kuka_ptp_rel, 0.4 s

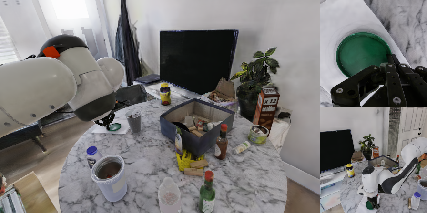R joints 163 -79 -116 -93 -79 114 -11, 531 358 23, -3 -4 -100, -99 14 3, 3. Camera 170 -426 572, 65 60 -48, 64 -76 -8

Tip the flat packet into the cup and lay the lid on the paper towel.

PTP_REL {A1 -0.56, A2 -2.04, A3 0.99, A4 0.31, A5 -2.30, A6 -0.80, A7 -0.02}
GRIP(0.0)
